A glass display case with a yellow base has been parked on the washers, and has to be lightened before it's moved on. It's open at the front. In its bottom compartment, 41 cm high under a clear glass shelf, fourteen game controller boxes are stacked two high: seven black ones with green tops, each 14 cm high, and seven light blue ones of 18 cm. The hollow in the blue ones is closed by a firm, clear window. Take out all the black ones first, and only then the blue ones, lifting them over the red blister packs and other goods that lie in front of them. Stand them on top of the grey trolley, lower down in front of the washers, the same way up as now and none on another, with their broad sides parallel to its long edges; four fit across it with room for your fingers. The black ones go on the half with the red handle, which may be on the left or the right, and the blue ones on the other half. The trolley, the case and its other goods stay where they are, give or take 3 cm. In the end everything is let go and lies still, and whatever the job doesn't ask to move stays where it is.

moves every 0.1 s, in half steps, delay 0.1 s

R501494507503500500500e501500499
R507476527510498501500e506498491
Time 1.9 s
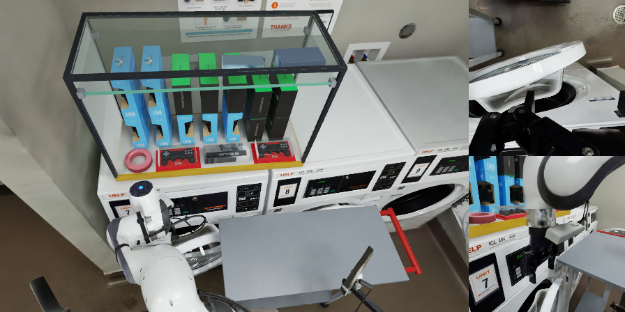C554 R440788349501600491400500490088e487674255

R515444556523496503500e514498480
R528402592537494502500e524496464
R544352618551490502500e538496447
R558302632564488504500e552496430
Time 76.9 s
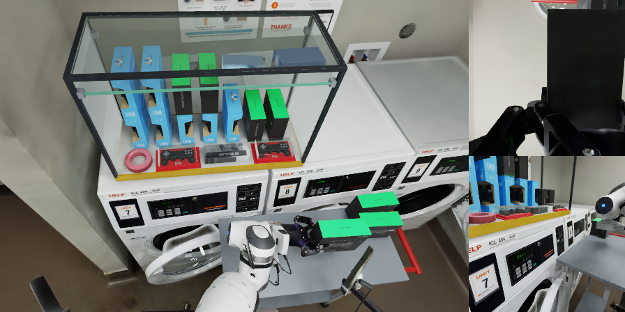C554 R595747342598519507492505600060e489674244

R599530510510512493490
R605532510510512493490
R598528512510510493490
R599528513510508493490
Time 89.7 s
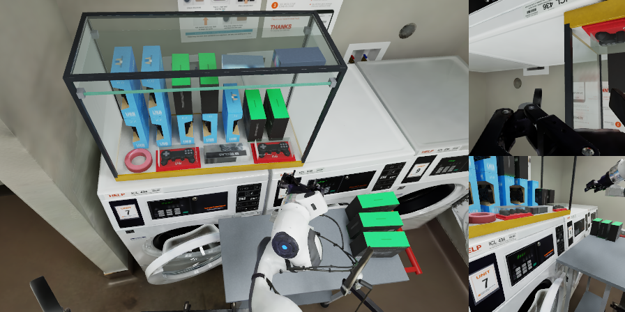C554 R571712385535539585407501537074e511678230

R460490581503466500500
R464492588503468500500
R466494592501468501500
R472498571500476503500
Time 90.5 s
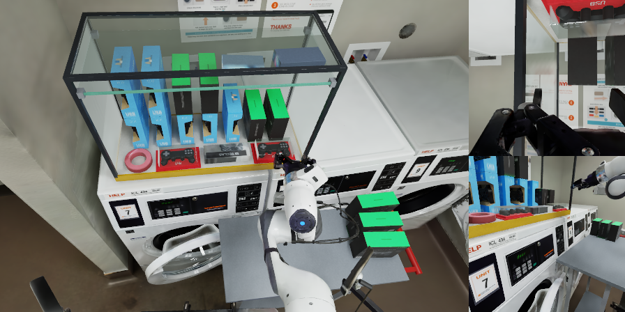C554 R563710408511536593401502512074e536686242

R477506592496476504500
R480504589496478504500
R481506591499480504500
R481508591499480504500
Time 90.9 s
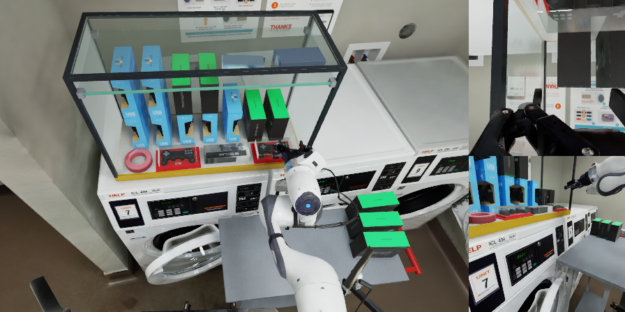C554 R561710421503538592400502503074e545692251

R484510588499482504500
R484508582499484504500
R488504561499488504500
R491504552500492503500
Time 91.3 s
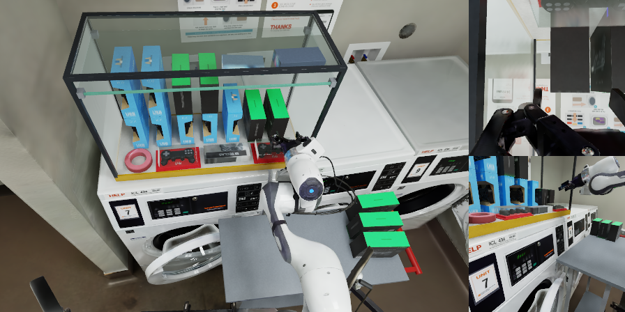C554 R559712432497539592400501496074e551698261

R493502547500494503500
R493502544499494501500
R492500537
R490498533
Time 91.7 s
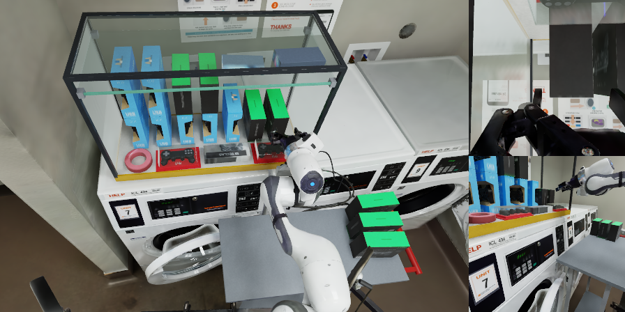C554 R559714437495539592400500494074e553702267

R492500531
R493502530
R493502530
R490502530
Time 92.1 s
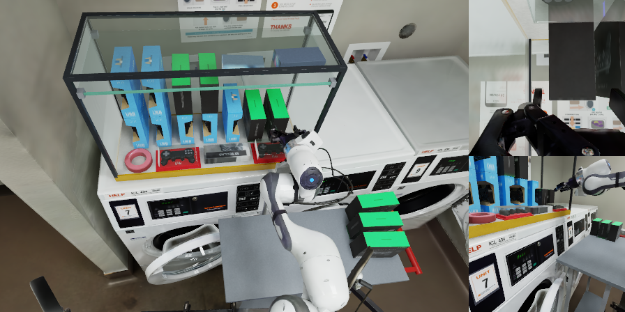C554 R559715441494540592400500493074e553703270

R492500526
R493498521
R493496516
R496494513
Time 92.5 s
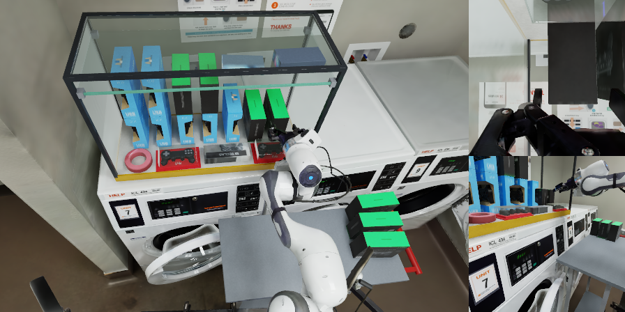C554 R558716443494540592400500493074e553704272

R494494511
R494494511
R493494510
R493494507
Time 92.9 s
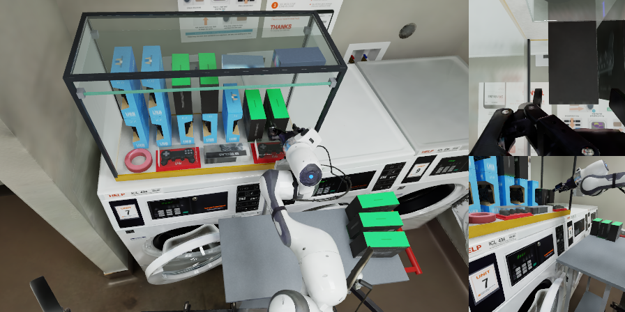C554 R558715444493540591400500493074e553705273

R497496503
hold
hold
hold
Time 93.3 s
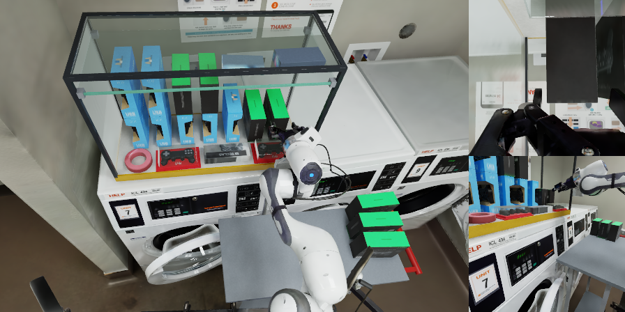C554 R558715445492539592400499492074e554706274

hold
hold
hold
hold
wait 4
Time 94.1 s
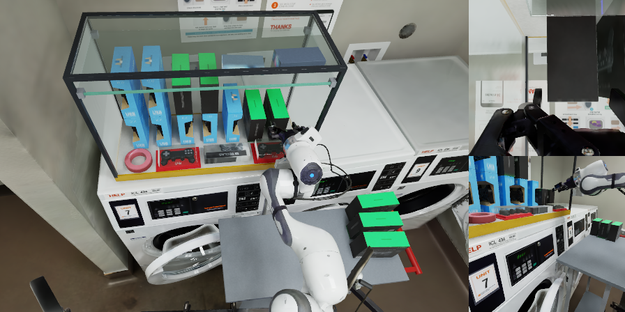C554 R558715445492539592400500492074e554706274

R497502497
R497502497
R497506506500500500511
R497510514500502500511
R497514520500502500511
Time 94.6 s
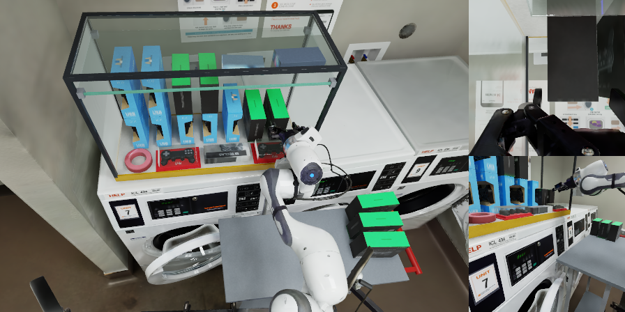C554 R558715445492539592400500492079e554706274

R497514525
R497510528
R500504531
R505500532
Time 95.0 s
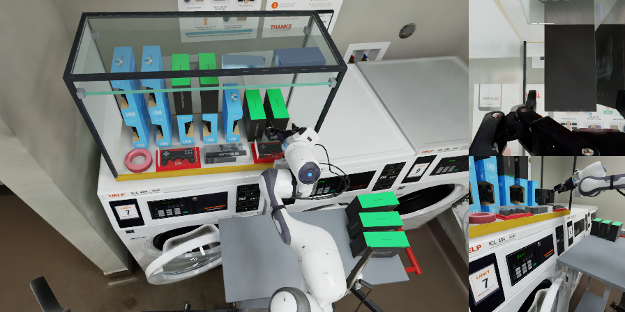C554 R557718446492541591400501491085e554707275

R506498534
R506498534503504503500
R503500534503504503500
R502502535504504504500
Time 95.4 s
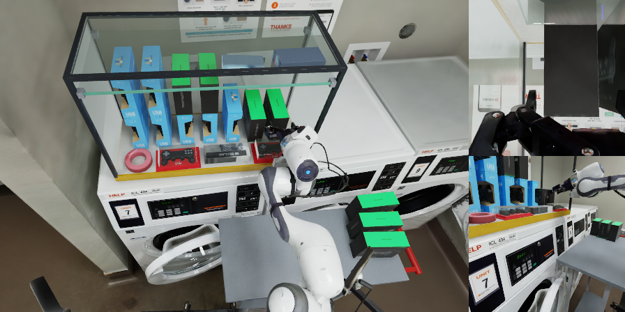C554 R556719448493541591400501491085e553707278

R502502538504504504500
R500502542506502503500
R499500544506502503500
R500498540506502503500
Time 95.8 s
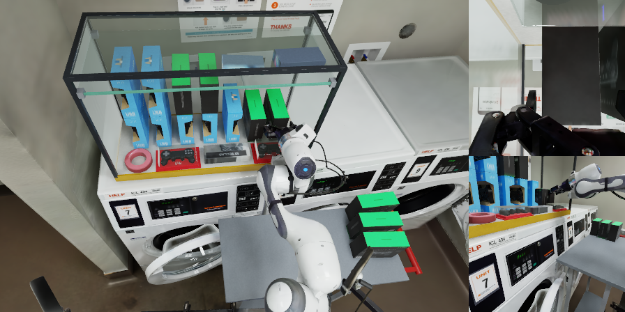C554 R555720451493541591400501492085e552708281

R500498537506504503500
R500496534506504503500
R502496533506504503500
R500492531506504503500
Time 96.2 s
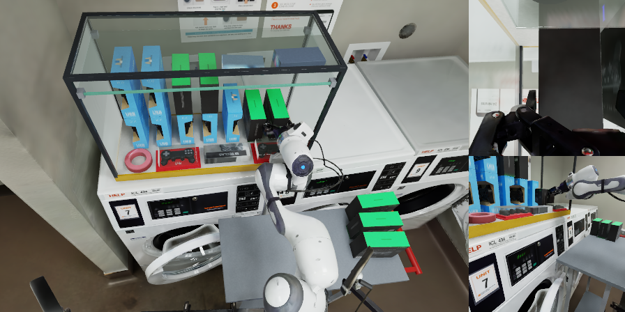C554 R555722455493542591400501492085e552710284

R499492533506502503500
R500490528506502503492
R502488524506502503492
R503488520506502503492
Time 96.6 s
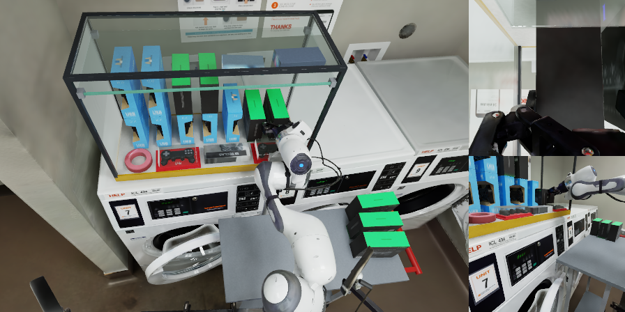C554 R554723456493541591400500492082e551710286

R503490517504502501500
R504488516
R504488516
R504490516
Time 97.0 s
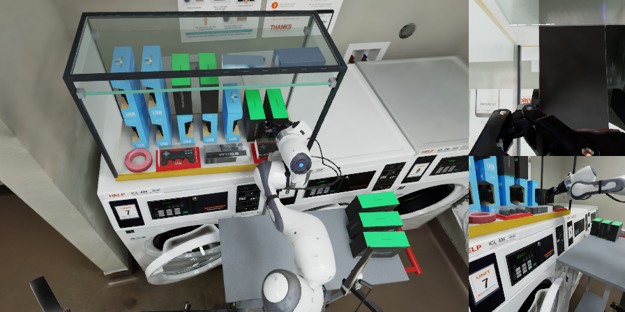C554 R554722457493541591400500492077e551711286

R503492511
R503496506
hold
hold
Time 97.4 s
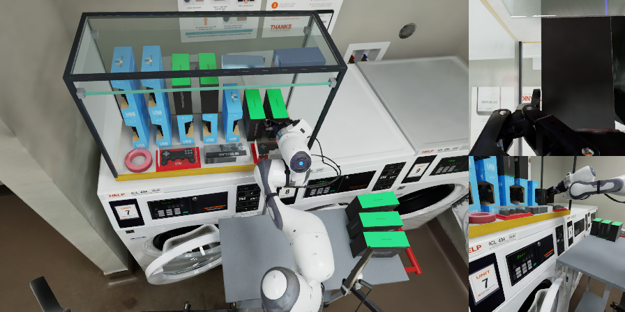C554 R554722459494540591400500493077e550712288

R499498499501500499460
R499498499501500499460
R499500499500500500460
R499502499500500500460
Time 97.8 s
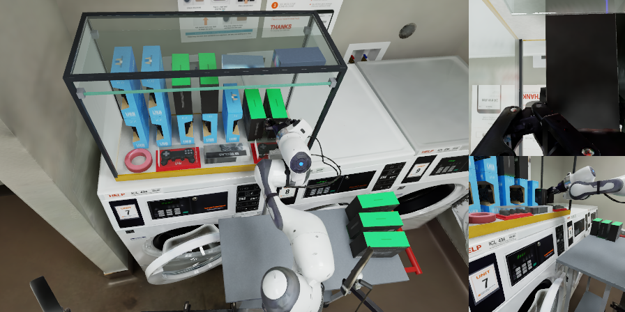C554 R555721459494539592400500493062e551712288

R499502499500500500460
R497502497500500500460
R497502497500500500460
hold
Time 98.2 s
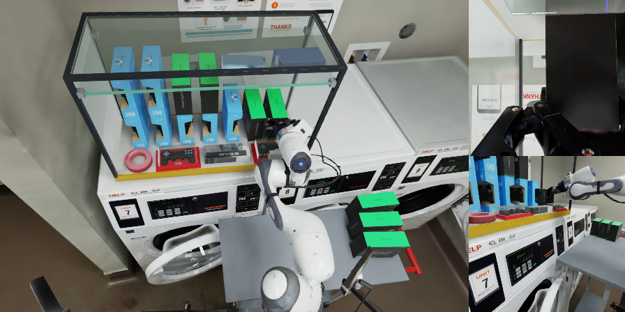C554 R555721459494539592400500493061e551712288

R497502497
R497502497
R497502497
R497502497
R497502497
R499502496
R499502496
R499502496
R500502497
R500502497
R500502497
R500502497
R500502497
R500502497
R500502497
R500502497
R500492497
R500482497
R500464497
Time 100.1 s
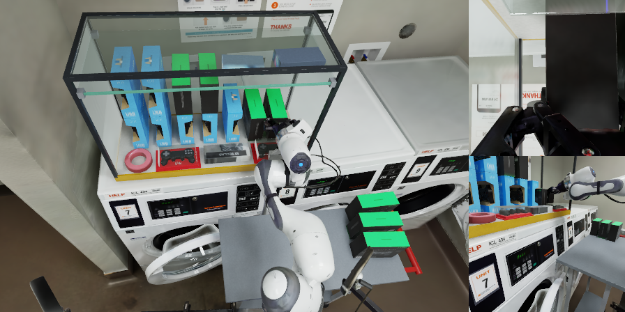C554 R554721459494538592400500493061e551712288

R501446499
R503428500
R507412501
R513410490
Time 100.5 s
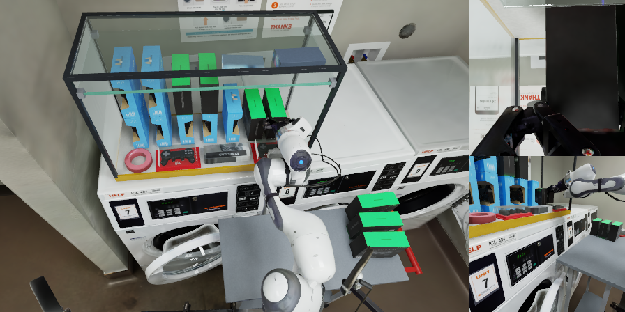C554 R553718458493541591400499493060e551711287

R517414480
R518430453
R519444429
R514462438
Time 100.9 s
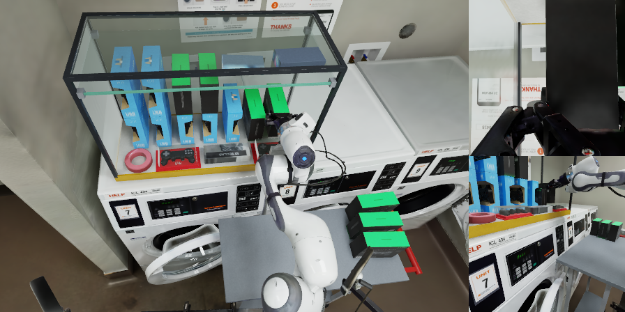C554 R554709454494540591400500493060e551708283

R511468426
R508470421503502500490
R502466432e495462431
R505464424504504499490e489458422
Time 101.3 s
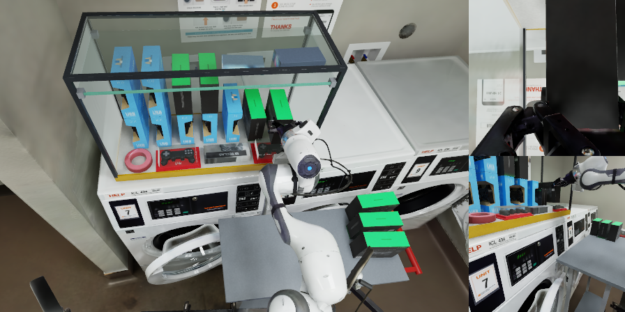C554 R555708443494541591400500494060e553704273

R505462418
R503458411503504500490
R502454407503508500490
R502452404501510501490
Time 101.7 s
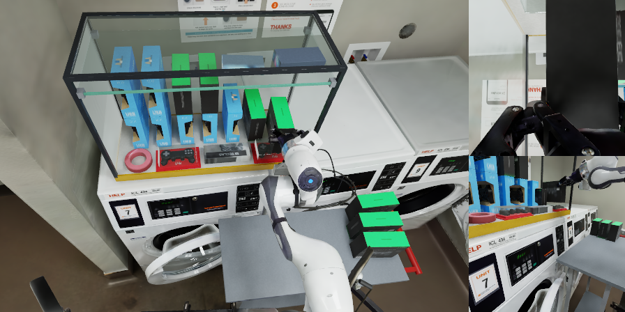C554 R555707431496542591400500495060e552699260

R501452405501512501490
R502456429503510500490
R499454432501514499490
R498448431500518500490
